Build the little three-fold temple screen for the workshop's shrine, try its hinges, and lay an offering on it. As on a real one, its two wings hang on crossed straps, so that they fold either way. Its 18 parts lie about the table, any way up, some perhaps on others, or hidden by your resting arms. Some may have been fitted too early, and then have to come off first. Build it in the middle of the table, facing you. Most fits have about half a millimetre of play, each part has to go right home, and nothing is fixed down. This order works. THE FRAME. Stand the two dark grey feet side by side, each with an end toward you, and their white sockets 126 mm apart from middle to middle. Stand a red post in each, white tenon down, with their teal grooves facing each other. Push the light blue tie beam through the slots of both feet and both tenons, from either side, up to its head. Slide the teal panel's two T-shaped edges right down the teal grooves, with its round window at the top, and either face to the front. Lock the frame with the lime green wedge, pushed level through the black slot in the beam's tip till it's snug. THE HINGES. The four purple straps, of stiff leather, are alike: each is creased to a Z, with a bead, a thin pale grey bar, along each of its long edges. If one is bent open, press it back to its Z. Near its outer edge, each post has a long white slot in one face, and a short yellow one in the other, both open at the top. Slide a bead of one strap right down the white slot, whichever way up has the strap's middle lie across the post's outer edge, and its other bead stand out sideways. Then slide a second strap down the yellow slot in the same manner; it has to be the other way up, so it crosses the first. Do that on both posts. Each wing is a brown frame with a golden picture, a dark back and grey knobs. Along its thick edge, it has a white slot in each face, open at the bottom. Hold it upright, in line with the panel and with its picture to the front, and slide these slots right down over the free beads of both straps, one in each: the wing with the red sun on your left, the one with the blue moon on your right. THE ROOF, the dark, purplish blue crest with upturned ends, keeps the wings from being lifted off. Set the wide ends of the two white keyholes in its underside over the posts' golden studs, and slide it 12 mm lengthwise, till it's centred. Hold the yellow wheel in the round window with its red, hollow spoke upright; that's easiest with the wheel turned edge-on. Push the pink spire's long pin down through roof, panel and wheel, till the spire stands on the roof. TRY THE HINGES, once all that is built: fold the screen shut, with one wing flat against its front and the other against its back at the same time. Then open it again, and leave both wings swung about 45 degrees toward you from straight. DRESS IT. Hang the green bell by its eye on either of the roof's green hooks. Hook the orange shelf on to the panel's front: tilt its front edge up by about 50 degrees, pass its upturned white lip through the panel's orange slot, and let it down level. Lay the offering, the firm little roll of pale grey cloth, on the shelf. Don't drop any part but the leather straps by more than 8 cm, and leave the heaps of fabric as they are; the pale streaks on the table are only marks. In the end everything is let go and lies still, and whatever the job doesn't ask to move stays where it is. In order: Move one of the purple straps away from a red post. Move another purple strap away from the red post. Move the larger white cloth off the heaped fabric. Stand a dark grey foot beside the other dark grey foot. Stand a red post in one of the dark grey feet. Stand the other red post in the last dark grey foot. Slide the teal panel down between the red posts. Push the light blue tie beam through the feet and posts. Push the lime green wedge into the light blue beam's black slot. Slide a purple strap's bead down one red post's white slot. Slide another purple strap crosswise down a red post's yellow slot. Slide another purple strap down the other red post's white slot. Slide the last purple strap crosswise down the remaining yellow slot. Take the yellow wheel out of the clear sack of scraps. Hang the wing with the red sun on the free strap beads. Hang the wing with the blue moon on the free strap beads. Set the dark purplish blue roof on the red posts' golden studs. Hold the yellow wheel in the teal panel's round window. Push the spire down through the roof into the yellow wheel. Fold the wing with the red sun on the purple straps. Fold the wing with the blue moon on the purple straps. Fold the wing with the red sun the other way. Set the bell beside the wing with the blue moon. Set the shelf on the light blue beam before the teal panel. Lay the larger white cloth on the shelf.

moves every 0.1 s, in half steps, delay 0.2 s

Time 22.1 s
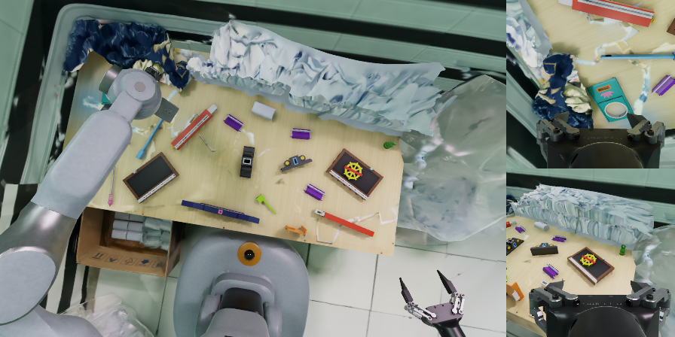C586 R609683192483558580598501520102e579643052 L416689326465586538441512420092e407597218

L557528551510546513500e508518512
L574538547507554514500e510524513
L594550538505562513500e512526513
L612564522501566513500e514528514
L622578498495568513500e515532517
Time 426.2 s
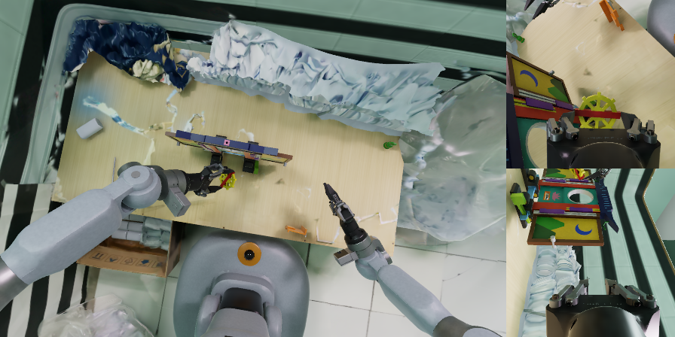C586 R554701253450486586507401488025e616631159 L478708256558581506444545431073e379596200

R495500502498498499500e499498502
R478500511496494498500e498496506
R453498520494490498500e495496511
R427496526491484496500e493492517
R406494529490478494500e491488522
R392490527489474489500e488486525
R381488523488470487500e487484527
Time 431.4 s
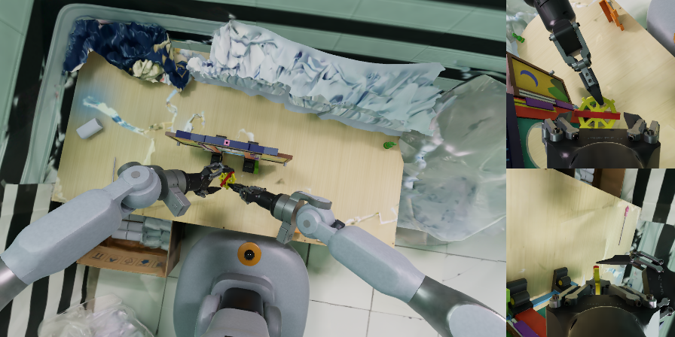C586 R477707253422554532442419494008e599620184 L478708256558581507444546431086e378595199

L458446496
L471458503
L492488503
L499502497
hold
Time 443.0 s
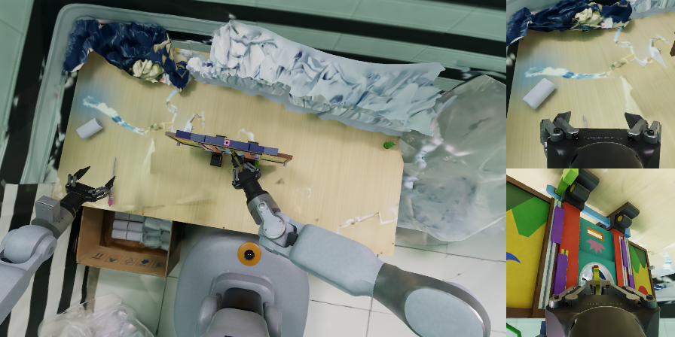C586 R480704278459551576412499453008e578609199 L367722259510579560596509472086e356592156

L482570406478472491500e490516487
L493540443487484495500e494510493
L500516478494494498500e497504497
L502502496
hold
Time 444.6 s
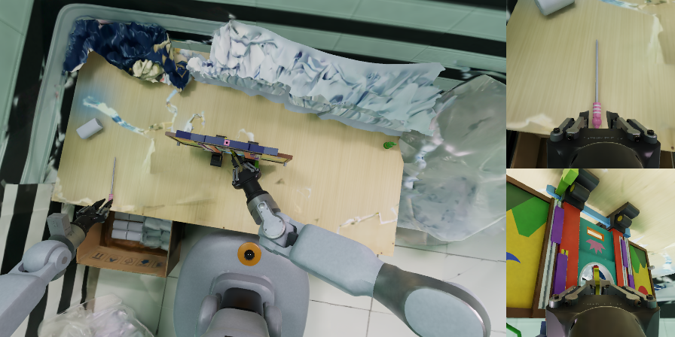C586 R480704278459551576412499453008e578609199 L361742241504588547600499493028e352601153

L498510506
L500512504
L498510506
L500508506
L500508506
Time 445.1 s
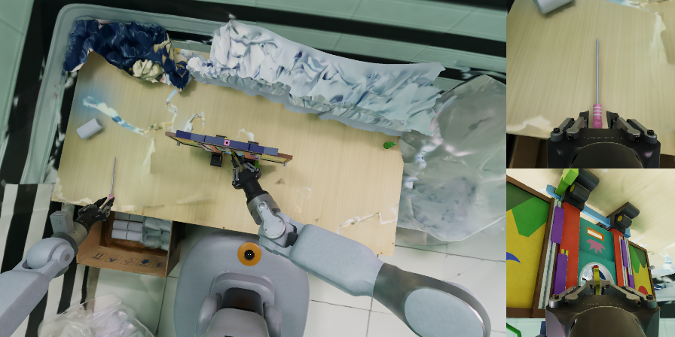C586 R480704278459551576412499453008e578609199 L361744242504588547600499493028e351604154

L498508504
L497504501500500500473
L498502499500500500473
L500502500500500500484
L500502500500500500488
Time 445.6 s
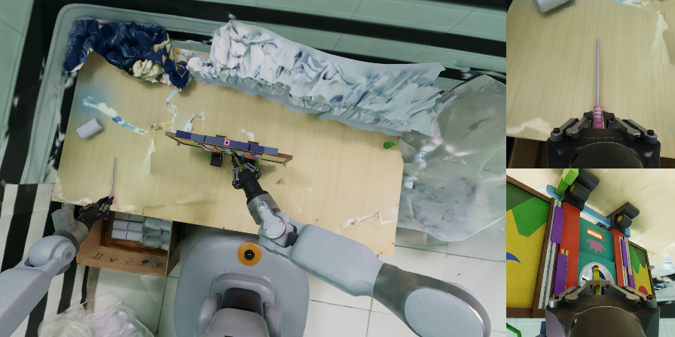C586 R480704278459551576412499453008e578609199 L361745243504588547600499493013e351605154

L500502500500500500488
L500500500500500500488
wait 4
L505474509e506484496
L519410527503498499490e519442484
L541338543e540398466
L564308535e557380450
L573330512502506501490e559396446
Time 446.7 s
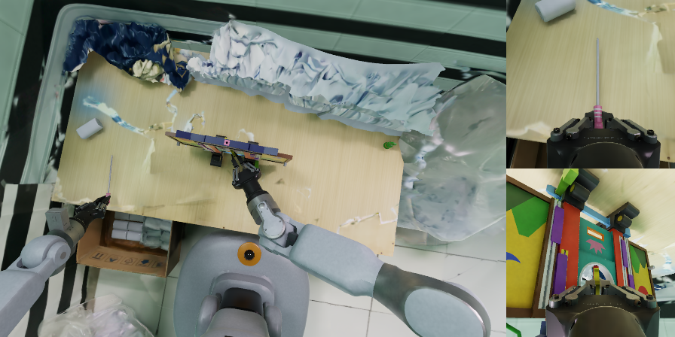C586 R480704278459551576412499453008e578609199 L364729246503588547600498496013e354597151

L555392497e543434459
L528456496e518474482
L510492497
L503498499
hold
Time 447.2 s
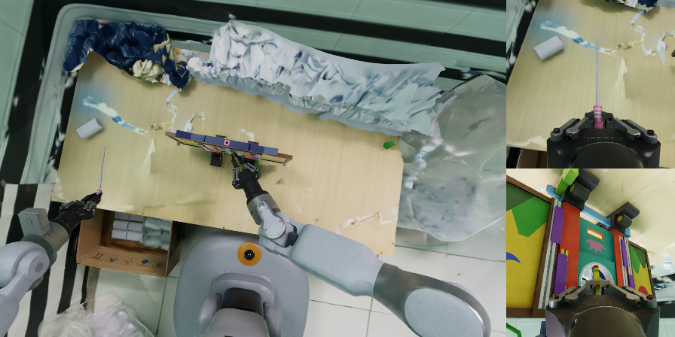C586 R480704278459551576412499453008e578609199 L374706248504588547600499493013e363580143

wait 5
L503492508502502501490e502498501
L512472529507510503490e504496502
L524444557517522507490e508490501
L536414582523532512490e513484501
L553388593528542516490e515480500
L573366597532552517490e520478499
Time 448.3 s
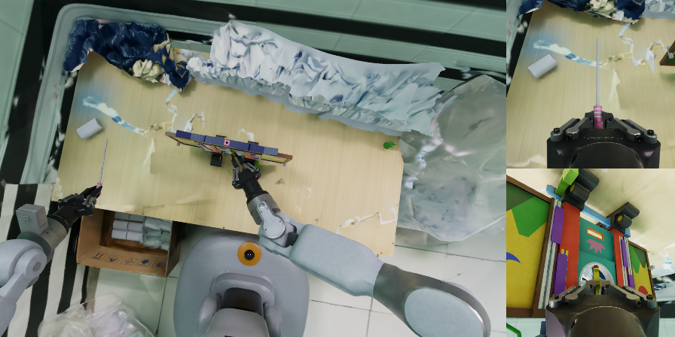C586 R480704278459551576412499453008e578609199 L379695257508583555598505479013e365577143

L591354589532558522490e522474500
L606348578532564528490e525472502
L621348558530568534490e527472502
L626356536527570539490e530472501
L626370514525570545490e532472502
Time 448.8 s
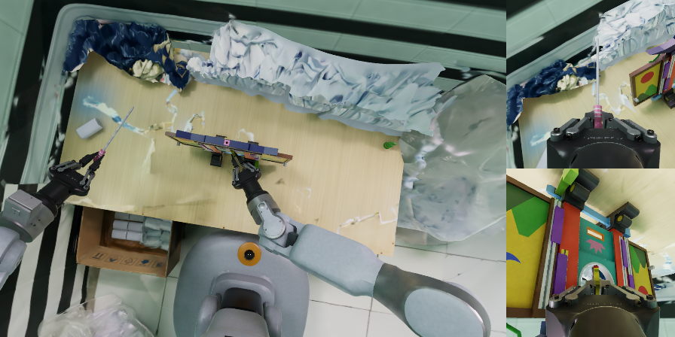C586 R480704278459551576412499453008e578609199 L405659276526571566567536435013e371571143

L616384497521568550490e531472504
L603400486518564552490e530474506
L585410483514556555490e532474507
L569422479513550557490e532476507
L553428481513542553490e528478505
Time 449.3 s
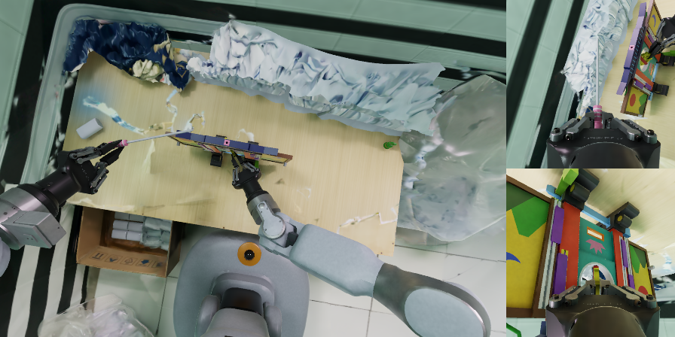C586 R480704278459551576412499453008e578609199 L432633273530575559496562422013e378564144

L539436484512534550490e526482506
L529442488511528543490e521484506
L521450491509522536490e517488505
L512462496507514526490e514492503
L510478497505508515490e507494503
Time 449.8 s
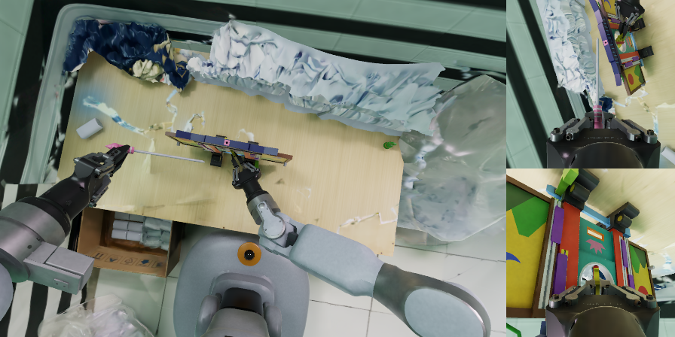C586 R480704278459551576412499453008e578609199 L440618268513579559448556436013e384560145

L504490502502502505490e502498501
L502498501
hold
hold
hold
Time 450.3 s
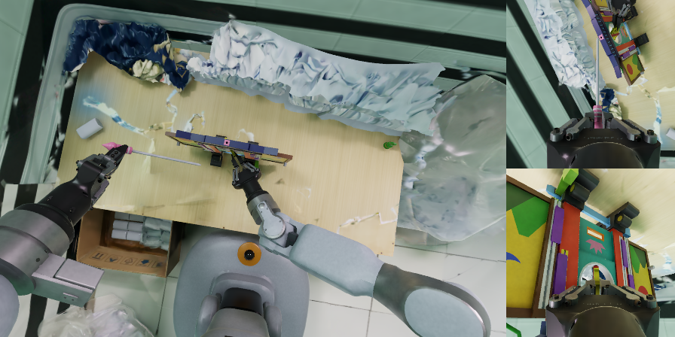C586 R480704278459551576412499453008e578609199 L441615268510579560442554439013e386559146

L501502503501502503490e498502504
L501512509503504508490e501500509
L503524514505508515490e502500520
L505536519505512524490e505500530
L511542526508516529490e508500540
L518546529510520534490e509500547
L529548529511524537490e511502552
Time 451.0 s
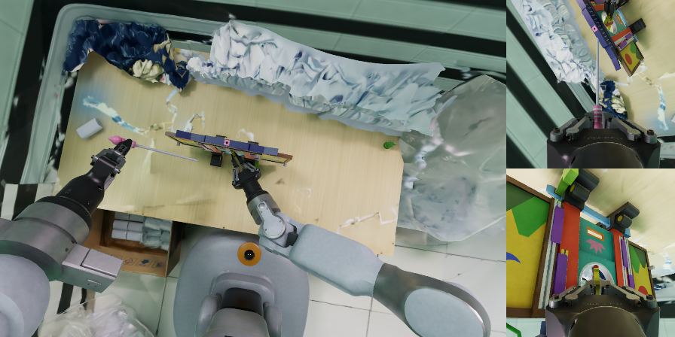C586 R480704278459551576412499453008e578609199 L441621273501576565429546447013e387559151

L542546530513528538490e512504557
L553544528515532536490e511506558
L568544523516536535490e511510558
L578542516515538532490e512512557
L586538511515540528490e510514554
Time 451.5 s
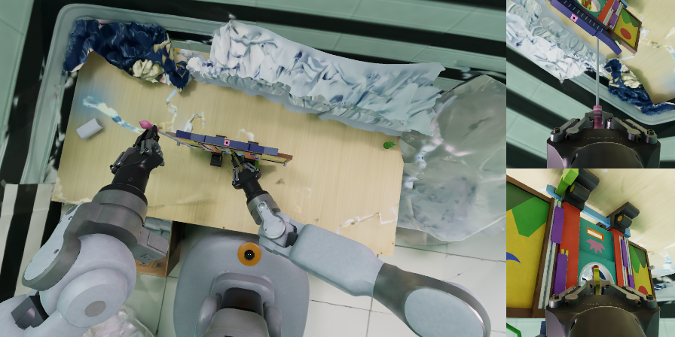C586 R480704278459551576412499453008e578609199 L451631282495565576406524474013e389560164

L589534504514538523490e509514551
L587532494514536519490e509516547
L583528488513534516490e508514540
L570522487510528513490e506512533
L553516487507520509490e505510526
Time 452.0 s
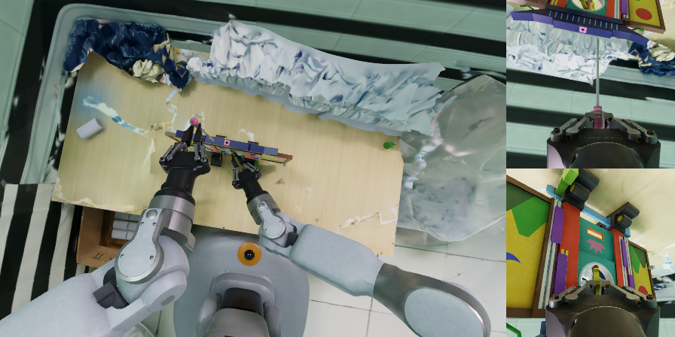C586 R480704278459551576412499453008e578609199 L472638284510553584400504509013e392563176

L532510491505512504490e503506514
L515506495502506501490e500502504
L505502498
hold
hold
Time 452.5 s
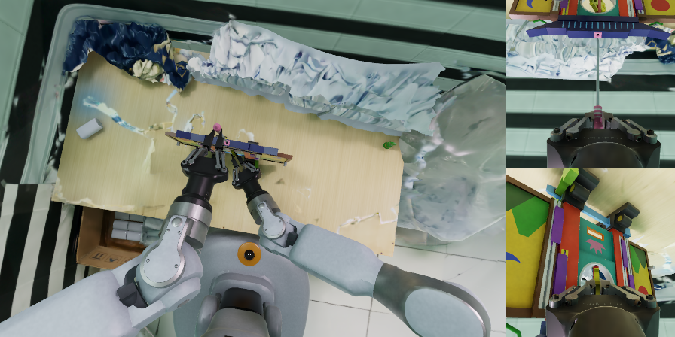C586 R480704278459551576412499453008e578609199 L479640282516550585402500518013e393565180

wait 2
L499502502
L499506502
L500510500
L500510500
L500510500
L500510500
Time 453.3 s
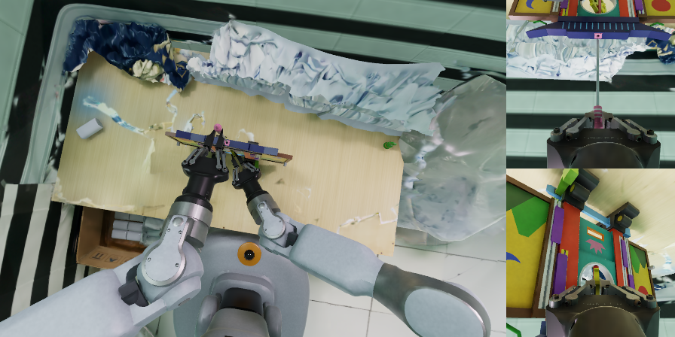C586 R480704278459551576412499453008e578609199 L479641282516550585402500519013e393565181

L500510500
L500510500
L500510500
L500508500
hold
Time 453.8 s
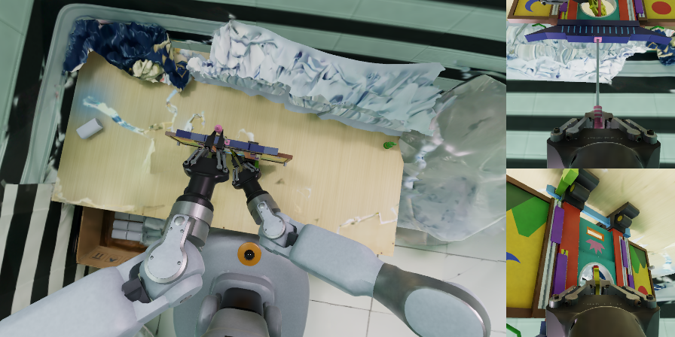C586 R480704278459551576412499453008e578609199 L479643282516550585402500519013e393565182

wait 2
L501500503
L502502505
L500512504
L499524502
L501530498
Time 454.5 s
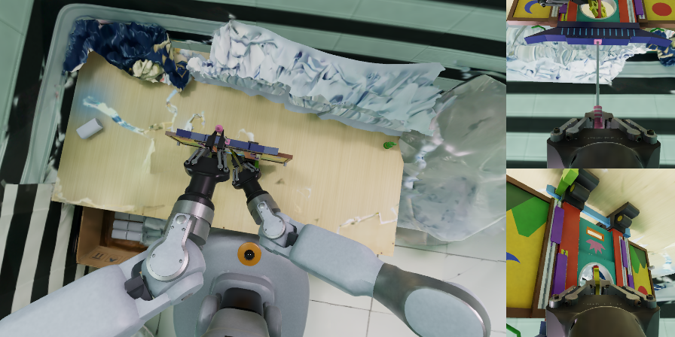C586 R480704278459551576412499453008e578609199 L479644283516550585402500519013e394566183

L501532498
L500530500
L499532497
L499528497
L501526498
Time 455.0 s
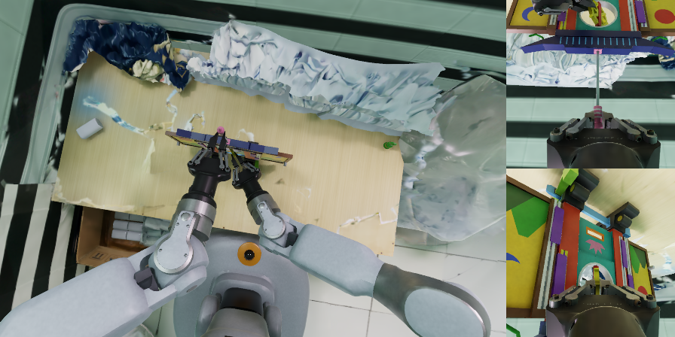C586 R480704278459551576412499453008e578609199 L479652283516550585402500519013e396567187

L500520500
L500512500
L500508500
L500508500
L501508498
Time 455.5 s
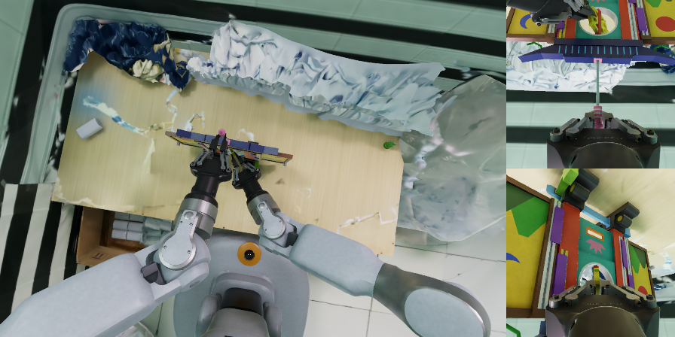C586 R480704278459551576412499453008e578609199 L479656283516550585402500519013e397568189

L501508498
L500508500
L500506500
L500508500
L500508500
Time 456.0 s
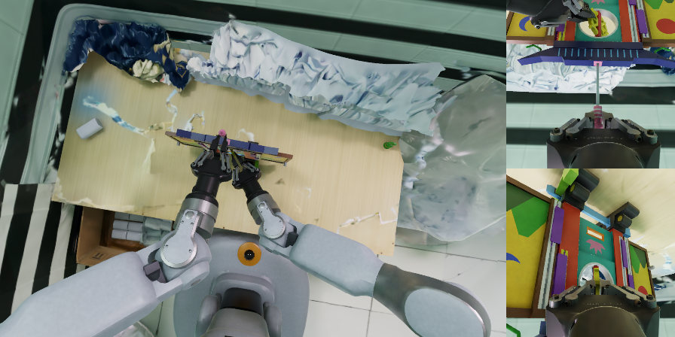C586 R480704278459551576412499453008e578609199 L479658283516550585402500519013e397568190

L501508498
hold
hold
hold
hold
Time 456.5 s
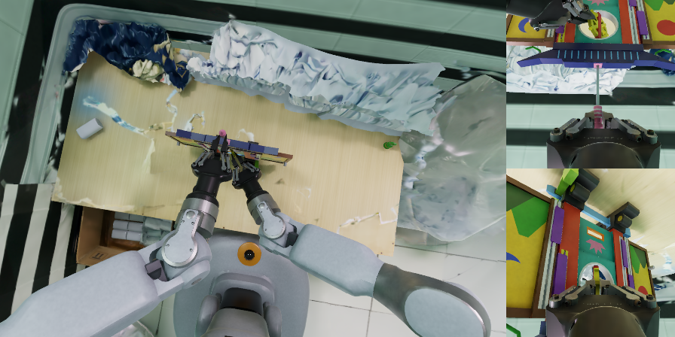C586 R480704278459551576412499453008e578609199 L479659283516550585402500519013e398569191

L500502500497502501490
hold
L499510502
L499520502
L500528500
L500528500
L500528500
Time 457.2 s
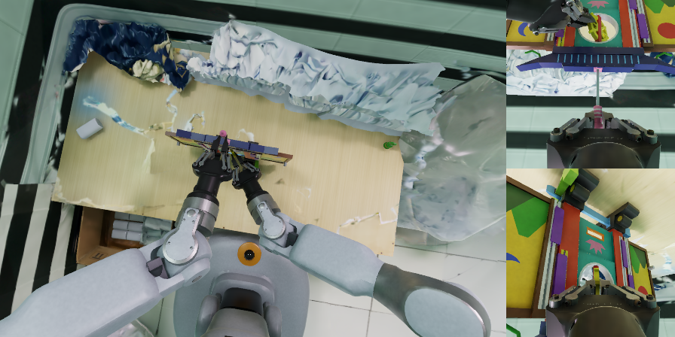C586 R480704278459551576412499453008e578609199 L480662283517551585402500519013e398569192

L499530497
L498540495
L497548492
L494558489492500503490
R497500497 L493566486491502505490
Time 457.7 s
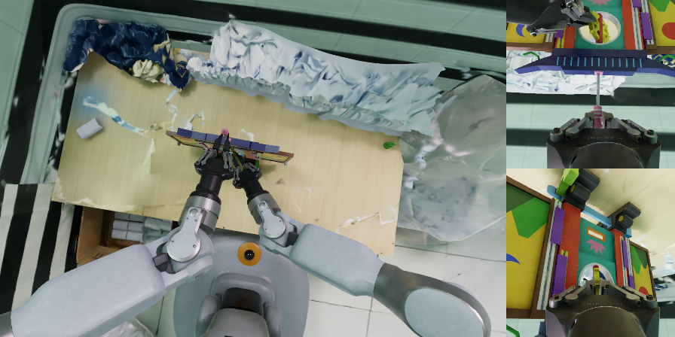C586 R481704279460551576412500453008e578609199 L481663285518546587402501519013e400571195

R495502496 L492576484489502506490
R495502496 L489584480487500505490
R493502495 L489584478486500507490
R494502493 L489590478484502508490
R494502493 L490594477484502508490e503532536
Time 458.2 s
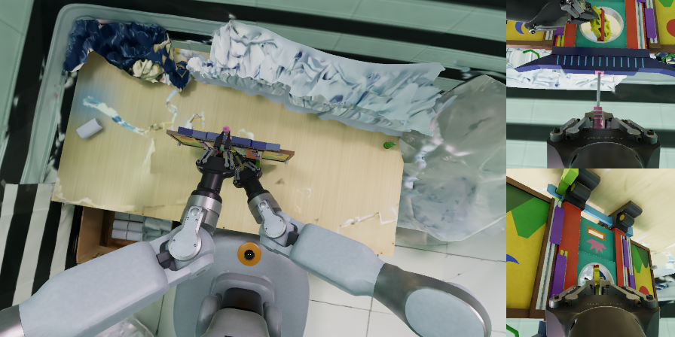C586 R481704279460551576411500454008e578609199 L481663286518543588402503519013e401572197

R494502493 L490598477484502508490e503536540
R494502493 L490600477484500507490
R493502495 L490600477484500507490
R495502496 L490600477484502508490
R496502494 L490600477484502508490
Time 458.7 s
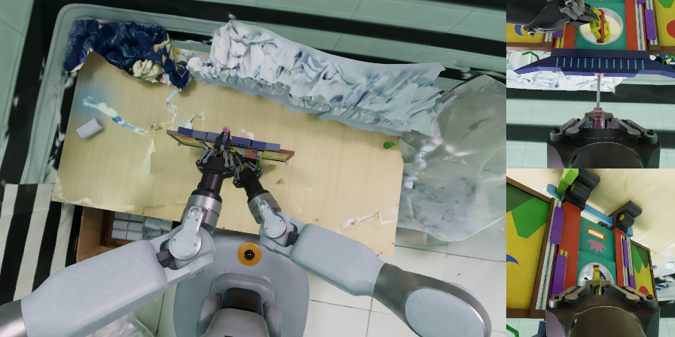C586 R481704279460551576411500454008e578609199 L481664286518543588402503519013e400574199

R495502496 L490600477484500508490e508534538
R495502496 L490600477484500508490e508538540
R495502496 L492594477484502507490
L496532490495502502490
L497514497
